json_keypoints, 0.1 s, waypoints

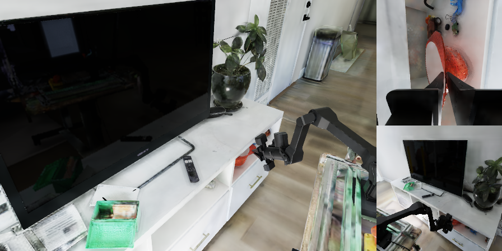R 406 -377 122, 76 -46 -46, -45 15 -88, 3. Camera 345 737 944, 31 -79 -54, -93 -38 2
{"arm": {"points": [314.8, -321.6, 176.9, 411.1, -378.4, 131.8, 401.0, -375.0, 111.7]}}

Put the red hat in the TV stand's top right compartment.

{"arm": {"points": [316.4, -322.8, 171.5, 412.9, -379.4, 126.9, 404.2, -376.5, 109.1]}}
